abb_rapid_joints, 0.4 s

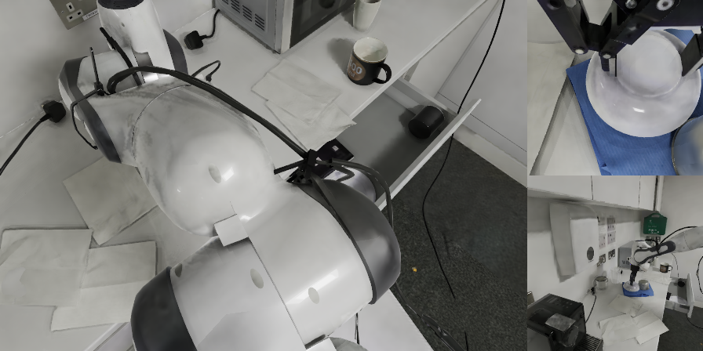R joints 3 27 -4 -92 7 123 -23, 704 6 79, 8 6 -99, 33 -94 -3, 65. Camera 173 38 741, 40 -23 -89, -49 -87 0
MoveAbsJ [2.8,26.7,-4.0,-91.8,6.7,123.4,-22.8], vmax, fine, tool0;
g_MoveTo 65.0;

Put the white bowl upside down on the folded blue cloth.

MoveAbsJ [1.9,27.6,-3.3,-92.0,9.1,125.1,-24.8], vmax, fine, tool0;
g_MoveTo 25.9;
